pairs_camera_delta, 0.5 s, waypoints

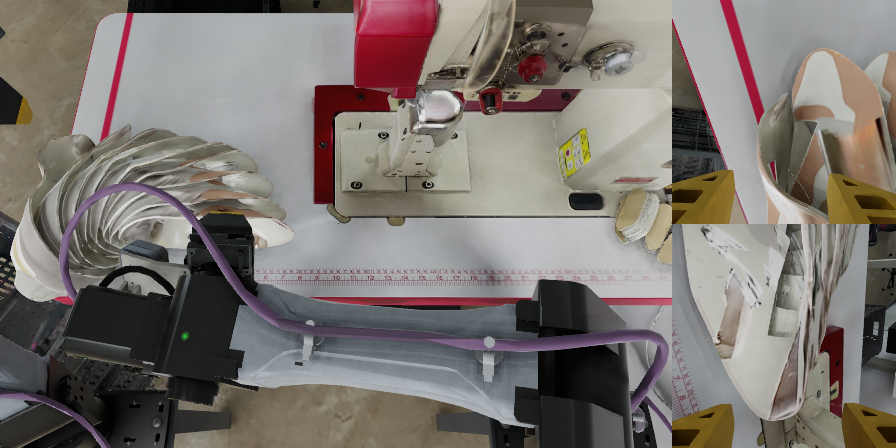R -124 25 556, -8 -45 89, 8 -89 -44, 45. L -421 -142 631, 44 17 88, 88 11 -46, 40. Camera 697, 0 -37 -93

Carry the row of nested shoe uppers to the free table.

R: position x=-2 y=-4 z=-15 rotation rx=+0.2 ry=-1.8 rz=+0.8 grip=+1 | L: position x=+0 y=+4 z=+2 rotation rx=-1.2 ry=+0.4 rz=+0.4 grip=+1
